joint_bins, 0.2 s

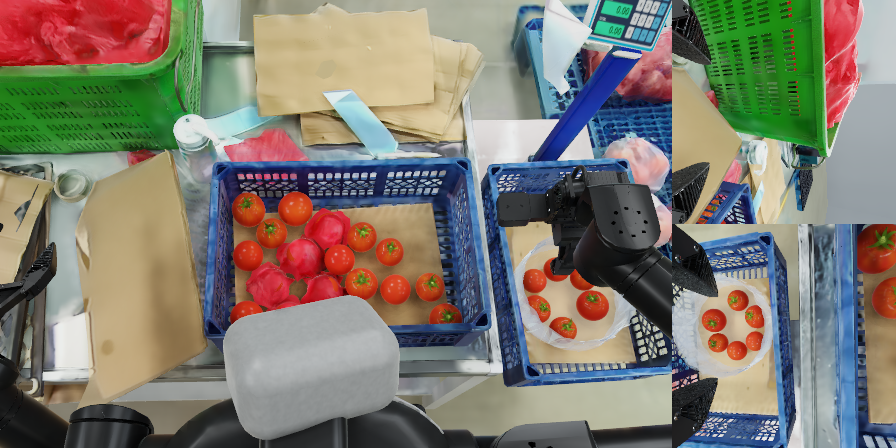R joints -89 -87 93 -124 5 39 81, 384 -430 389, 7 -9 -99, 100 -2 7, 80. L joints 0 10 60 -137 -10 57 -88, 377 455 509, 90 -34 -26, -35 -94 1, 92. Camera 12 -26 1397, 38 -1 -92, -2 -100 1

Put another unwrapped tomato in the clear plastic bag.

124 140 125 124 128 137 138 221 128 128 128 128 128 128 128 255
